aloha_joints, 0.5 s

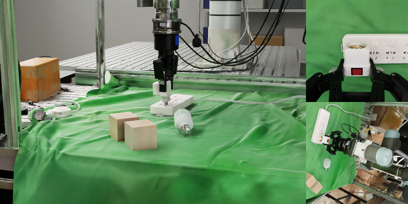R joints -18 -81 99 -107 -91 -5, 541 -67 88, 0 -1 -100, -20 -98 1, 45. Camera 274 1268 346, 22 -95 -22, -97 -22 0
[-0.311, -1.417, 1.729, -1.871, -1.580, -0.083, 0.51]

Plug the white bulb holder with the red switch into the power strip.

[-0.311, -1.411, 1.743, -1.888, -1.580, -0.083, 0.05]
